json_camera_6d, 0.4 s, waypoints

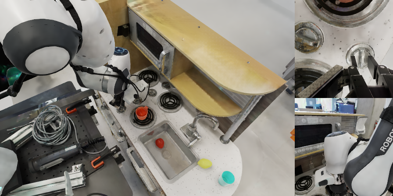R -132 40 981, -7 64 77, -55 62 -56, 25. Camera 912, 0 -59 -81
{"arm": {"position": [-0.132, 0.040, 0.981], "rotation": [0.834, 0.461, -0.304, -0.548, 0.619, -0.562], "gripper": 0.025}}

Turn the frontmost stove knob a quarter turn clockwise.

{"arm": {"position": [-0.134, 0.041, 0.982], "rotation": [0.835, 0.459, -0.303, -0.547, 0.635, -0.545], "gripper": 0.023}}
